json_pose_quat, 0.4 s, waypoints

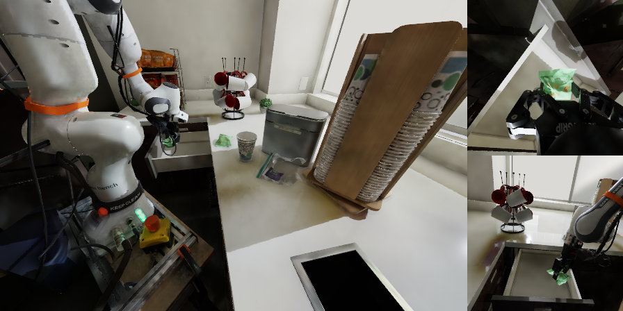R 369 284 -27, -2 31 -95, 6 95 31, 70. Camera -71 -508 412, 68 49 -55, 59 -81 1
{"arm": {"position": [0.369, 0.284, -0.027], "rotation": [0.013, -0.027, -0.987, -0.159], "gripper": 0.070}}

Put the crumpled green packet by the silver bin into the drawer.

{"arm": {"position": [0.363, 0.306, -0.109], "rotation": [-0.001, -0.022, -0.988, -0.154], "gripper": 0.055}}
